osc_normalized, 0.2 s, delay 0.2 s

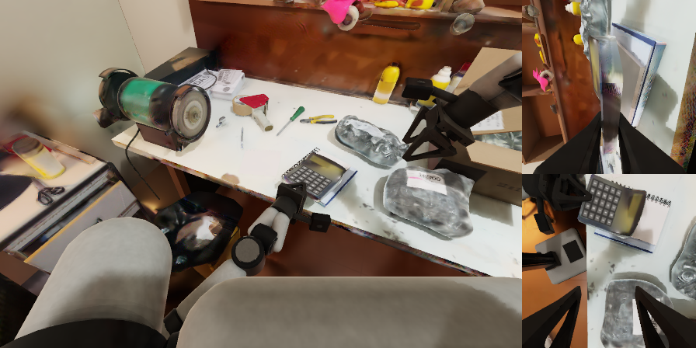R 418 -251 233, 18 38 -91, 91 -42 0, 61. L 449 -50 64, 82 -54 -21, -17 11 -98, 18. Base. Camera 63 60 517, 70 0 -72, 0 -100 0

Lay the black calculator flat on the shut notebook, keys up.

[0.000, 0.000, 0.000, 0.000, 0.000, 0.000, -0.39, 0.005, -0.010, -0.036, -0.016, -0.012, 0.003, 1.00, 0.000, 0.000, 0.000]
